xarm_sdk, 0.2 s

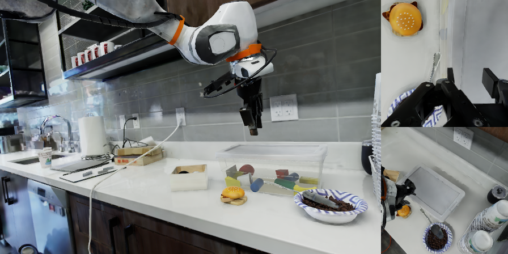R 651 -276 214, 35 5 -94, 94 3 35, 43. Camera 0 -520 279, 80 60 -6, 59 -80 -10
arm.set_servo_cartesian([651.1, -275.7, 214.3, 159.5, -2.1, 92.4])
arm.set_gripper_position(418)

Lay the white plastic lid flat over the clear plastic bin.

arm.set_servo_cartesian([649.3, -277.5, 207.1, 160.9, -0.6, 91.3])
arm.set_gripper_position(422)
